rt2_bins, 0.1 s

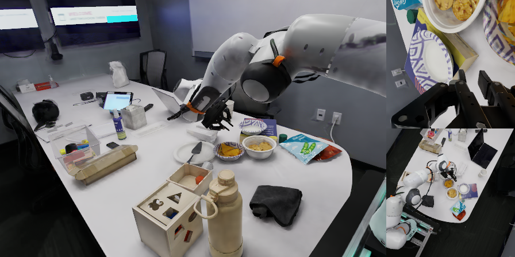R 695 -220 115, -27 -63 -72, 34 64 -69, 24. Camera 30 534 592, 71 -56 -43, -65 -75 -9

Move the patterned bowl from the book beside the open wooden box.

0 127 123 128 126 130 130 184
